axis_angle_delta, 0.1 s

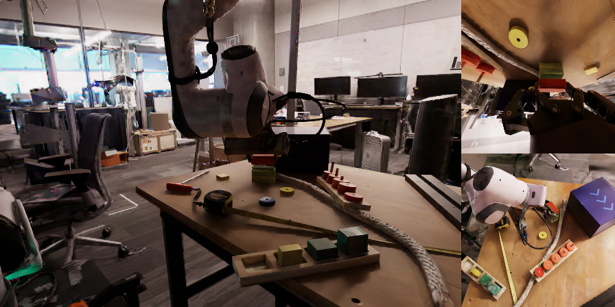R 637 230 67, 53 36 -77, -57 82 -1, 64. Camera 64 -311 258, 63 75 -22, 76 -65 -3

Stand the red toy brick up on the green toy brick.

position: 0.2 0.2 -0.6; rotation: 1.00 -0.02 -0.02 0.3; gripper: 2.3
